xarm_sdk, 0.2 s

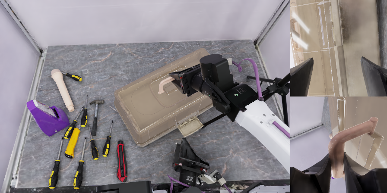R 400 -69 253, 73 33 -59, -54 -25 -81, 19. L 198 -97 102, 96 -28 -5, -2 10 -100, 75. Camera 28 37 842, 45 0 -89, -3 -100 -1
right.set_servo_cartesian([399.7, -69.4, 252.8, -126.3, -0.4, -65.3])
right.set_gripper_position(185)
left.set_servo_cartesian([197.9, -96.9, 101.9, -92.7, 5.0, -106.5])
left.set_gripper_position(716)

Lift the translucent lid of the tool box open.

right.set_servo_cartesian([411.1, -63.7, 281.9, -121.2, -0.2, -65.7])
right.set_gripper_position(0)
left.set_servo_cartesian([190.5, -75.0, 152.6, -88.0, 2.8, -105.6])
left.set_gripper_position(776)
